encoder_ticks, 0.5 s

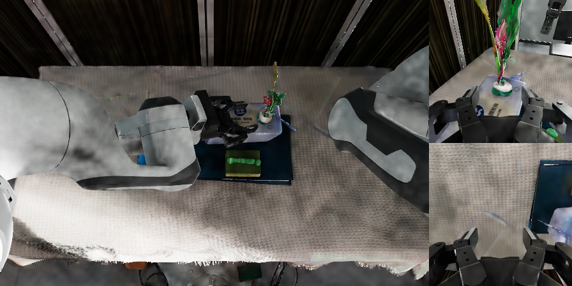R joints 25 1 -31 -136 3 146 123, 538 -298 197, 17 1 -99, -7 100 0, 63. L joints 24 27 -42 -128 -114 142 115, 559 -52 150, 41 -84 -35, -90 -44 0, 59. Camera 201 4 851, 37 3 -93, 9 -100 1
2336,2054,1695,504,2085,3709,3447,63,2318,2358,1565,589,749,3664,3360,59

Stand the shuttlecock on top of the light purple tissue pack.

2336,2054,1695,504,2085,3709,3447,63,2342,2318,1560,556,767,3642,3333,59
